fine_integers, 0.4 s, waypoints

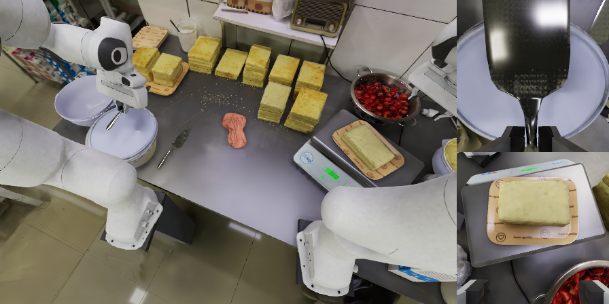R 419 -558 282, -9 11 -99, 78 62 0, 73. L 291 447 207, -49 13 -86, -27 -96 1, 11. Camera -124 -42 802, 46 10 -88, 19 -98 -2
41936,-55793,28202,-13086,-27106,-894,7322,29079,44669,20748,-29432,4076,7959,1106

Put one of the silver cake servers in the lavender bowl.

41950,-55798,28208,-13085,-27105,-892,7540,30060,60769,21178,-29855,1621,8803,0
